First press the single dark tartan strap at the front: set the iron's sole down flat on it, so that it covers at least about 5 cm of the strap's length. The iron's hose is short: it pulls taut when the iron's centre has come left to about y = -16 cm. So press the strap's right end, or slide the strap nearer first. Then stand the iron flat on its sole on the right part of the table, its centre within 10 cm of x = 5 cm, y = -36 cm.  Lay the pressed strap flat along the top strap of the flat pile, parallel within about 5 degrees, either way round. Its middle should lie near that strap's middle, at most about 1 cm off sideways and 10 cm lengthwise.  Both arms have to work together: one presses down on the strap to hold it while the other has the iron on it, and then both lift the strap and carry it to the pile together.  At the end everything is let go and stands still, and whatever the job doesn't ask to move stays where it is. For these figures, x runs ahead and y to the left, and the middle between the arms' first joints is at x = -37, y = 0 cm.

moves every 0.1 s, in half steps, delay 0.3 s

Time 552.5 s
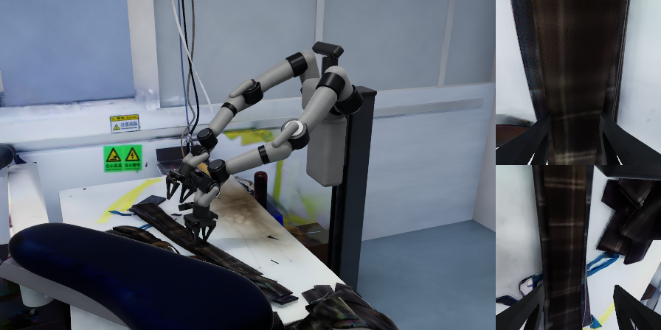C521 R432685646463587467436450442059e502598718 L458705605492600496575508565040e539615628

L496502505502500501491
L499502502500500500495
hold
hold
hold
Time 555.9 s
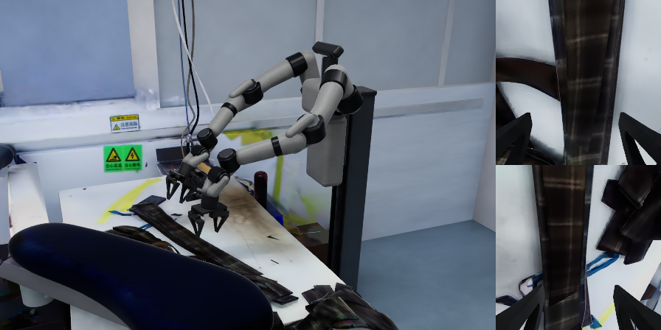C521 R432685646463587467436450442059e502598718 L466691594490599496574510566074e550607617

hold
hold
hold
hold
hold
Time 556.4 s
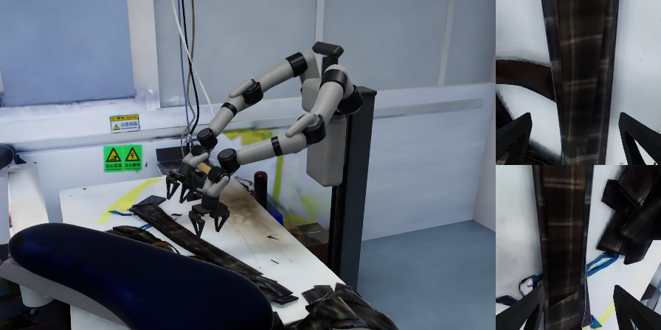C521 R432685646463587467436450442059e502598718 L466692595491600497575509566074e550607617

hold
hold
hold
hold
hold
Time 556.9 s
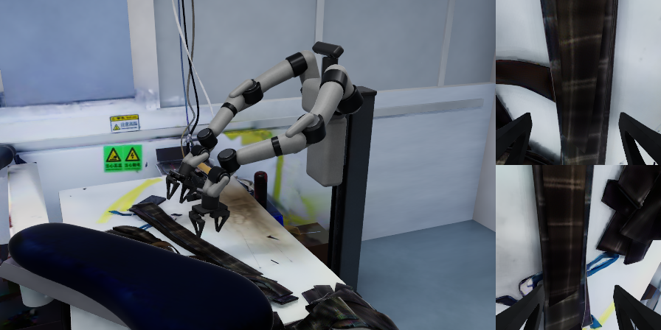C521 R432685646463587467436450442059e502598718 L467692595492600497575508566074e550607617

hold
hold
hold
hold
hold
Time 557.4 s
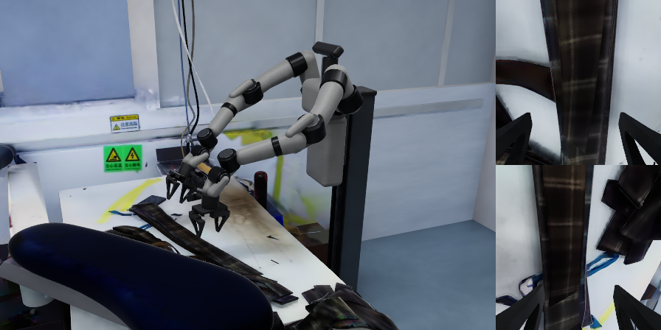C521 R432685646463587467436450442059e502598718 L467692595492600497575508566074e550607617

done
